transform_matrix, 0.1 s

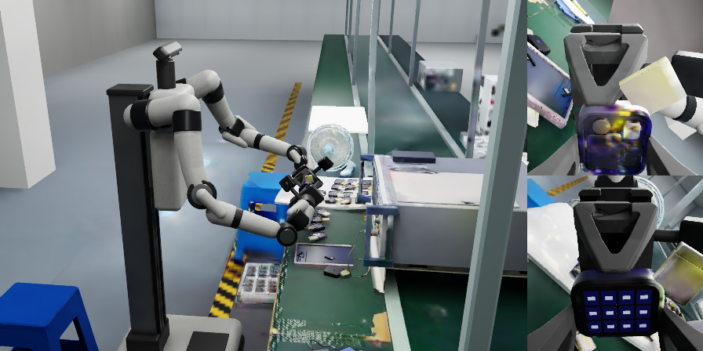R 458 -17 136, 3 100 0, 71 -2 71, 48. L 453 5 140, -2 -100 -1, -71 1 71, 39. Camera 480 -1756 828, -9 93 -34, 100 10 0
right matrix: -0.705 0.708 0.029 0.458 0.023 -0.018 1.000 -0.017 0.709 0.706 -0.003 0.136; gripper: 0.048
left matrix: 0.706 -0.708 -0.019 0.453 -0.021 0.006 -1.000 0.005 0.708 0.706 -0.011 0.140; gripper: 0.039

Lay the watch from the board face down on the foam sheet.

right matrix: -0.704 0.709 0.029 0.458 0.023 -0.018 1.000 -0.017 0.710 0.705 -0.004 0.136; gripper: 0.062
left matrix: 0.708 -0.706 -0.019 0.452 -0.019 0.007 -1.000 0.006 0.706 0.708 -0.009 0.140; gripper: 0.027
